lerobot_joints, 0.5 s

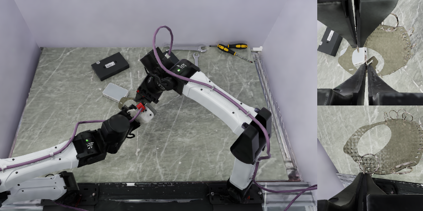R joints 47 104 105 -57 -2 75, 282 56 238, 36 43 -82, -35 -76 -55, 1. L joints -62 60 40 -1 -37 20, 245 77 221, 88 -38 -27, -47 -71 -52, 3. Camera -177 10 952, 51 -3 -86, -1 -100 3
{"right_j1.pos": 47.0, "right_j2.pos": 103.5, "right_j3.pos": 104.8, "right_j4.pos": -56.8, "right_j5.pos": -1.6, "right_j6.pos": 75.1, "right_grip.pos": 1, "left_j1.pos": -62.0, "left_j2.pos": 59.8, "left_j3.pos": 39.5, "left_j4.pos": -0.7, "left_j5.pos": -37.1, "left_j6.pos": 20.2, "left_grip.pos": 3}

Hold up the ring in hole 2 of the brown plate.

{"right_j1.pos": 46.7, "right_j2.pos": 103.8, "right_j3.pos": 104.5, "right_j4.pos": -57.6, "right_j5.pos": -1.9, "right_j6.pos": 74.7, "right_grip.pos": 0, "left_j1.pos": -61.9, "left_j2.pos": 59.5, "left_j3.pos": 39.5, "left_j4.pos": -0.9, "left_j5.pos": -37.5, "left_j6.pos": 20.2, "left_grip.pos": 0}
